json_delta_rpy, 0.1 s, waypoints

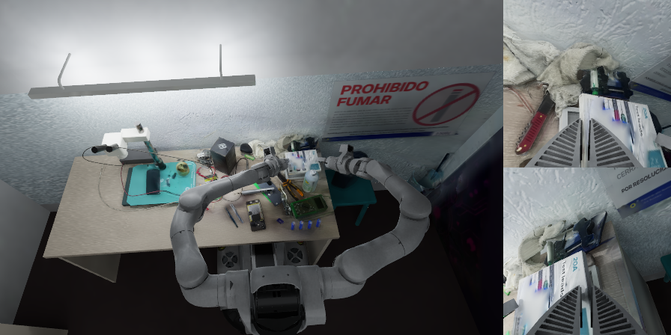R 676 -327 88, 61 36 -71, -9 -85 -52, 13. L 690 -151 87, 59 -45 -67, -6 -85 52, 9. Camera -146 49 1367, 53 -1 -85, -6 -100 -2

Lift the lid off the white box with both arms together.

{"right": {"position": {"x": -1.5, "y": -16.8, "z": -2.2}, "rotation": {"roll": 0.7, "pitch": 0.3, "yaw": 0.4}, "grip": 0.08}, "left": {"position": {"x": -3.6, "y": -26.5, "z": -0.5}, "rotation": {"roll": -0.1, "pitch": 0.4, "yaw": -0.3}, "grip": 0.06}}
